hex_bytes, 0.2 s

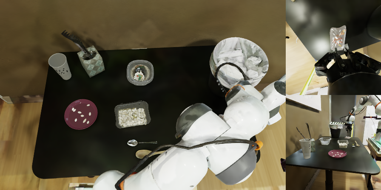R 526 1027 372, 0 100 0, 32 0 95, 35. Camera 1137, 0 89 45, 100 0 0

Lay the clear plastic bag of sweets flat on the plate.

8737FF8F684880680324F
